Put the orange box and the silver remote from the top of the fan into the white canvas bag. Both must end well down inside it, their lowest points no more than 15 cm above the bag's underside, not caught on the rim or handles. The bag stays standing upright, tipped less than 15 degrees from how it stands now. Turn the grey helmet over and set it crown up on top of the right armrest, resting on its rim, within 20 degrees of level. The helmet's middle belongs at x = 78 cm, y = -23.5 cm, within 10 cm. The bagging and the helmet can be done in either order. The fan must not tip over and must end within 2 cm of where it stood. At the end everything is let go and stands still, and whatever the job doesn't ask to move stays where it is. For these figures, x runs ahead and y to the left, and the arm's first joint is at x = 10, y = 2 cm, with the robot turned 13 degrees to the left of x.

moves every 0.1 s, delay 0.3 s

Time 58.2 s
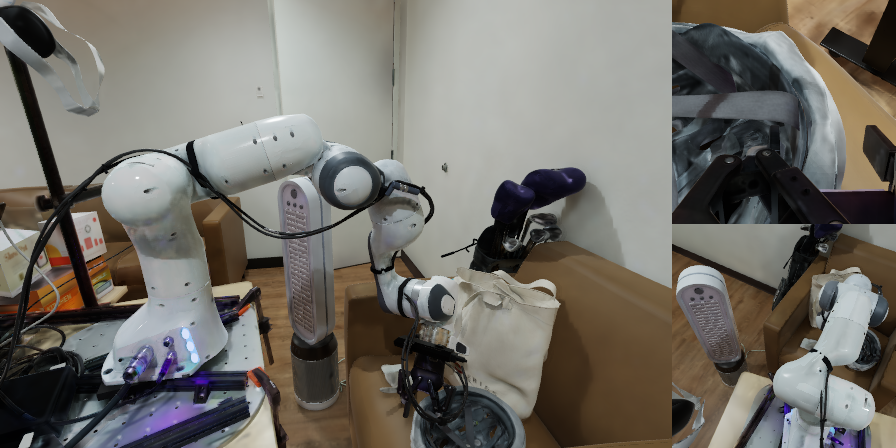C517 R547671397469577445419510558058e505521407

R499501499500500501466
R500501500500500501474
R500501500500500501474
R500501500500500501474
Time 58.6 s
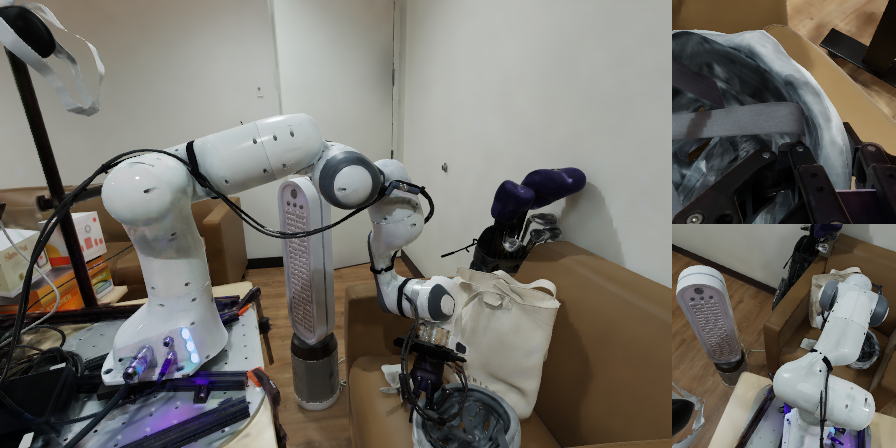C517 R547671397469577444419510558027e505521407

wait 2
R500494501
R500487502
R499475502500499501490
R499462502499497502490
R497450499498492505490
R495442496497488508490
R494438492495482510490
